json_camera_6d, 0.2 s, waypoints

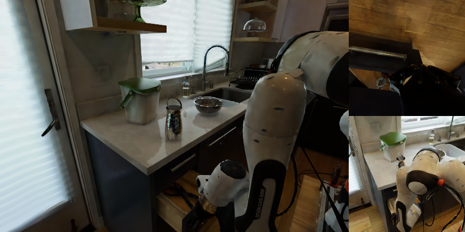R 77 420 677, -26 79 55, -54 35 -76, 0. Camera 419, 1 -93 -37
{"arm": {"position": [0.077, 0.420, 0.677], "rotation": [0.797, 0.500, -0.338, -0.543, 0.350, -0.764], "gripper": 0.000}}

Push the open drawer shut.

{"arm": {"position": [0.025, 0.408, 0.721], "rotation": [0.756, 0.610, -0.238, -0.544, 0.383, -0.747], "gripper": 0.000}}
